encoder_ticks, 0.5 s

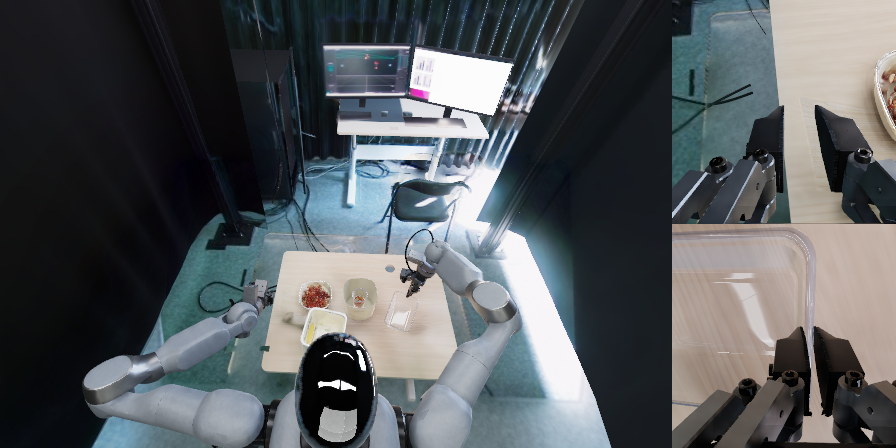R joints 41 52 -104 60 55 -25 -64, 569 -291 74, -6 21 -97, 92 -36 -14, 8. L joints -23 -10 73 -124 -102 18 -40, 515 300 151, 74 -6 -67, -9 -100 -1, 22. Camera -127 -5 1262, 68 3 -73, 5 -100 0
2514,2639,867,2732,2672,1763,1319,8,1789,1938,2879,639,892,2248,1589,22

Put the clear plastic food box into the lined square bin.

2653,2530,877,2898,2606,1861,1328,0,1789,1938,2879,639,892,2248,1589,22
